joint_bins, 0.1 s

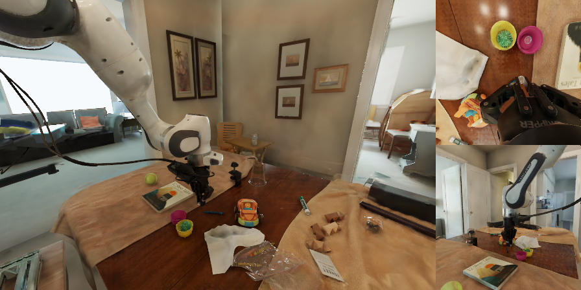R joints 0 25 4 -123 -2 149 5, 568 36 60, 0 1 -100, 0 100 1, 18. Camera 232 -455 476, 63 72 -29, 75 -66 -1

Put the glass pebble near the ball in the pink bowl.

129 121 129 117 128 131 128 0
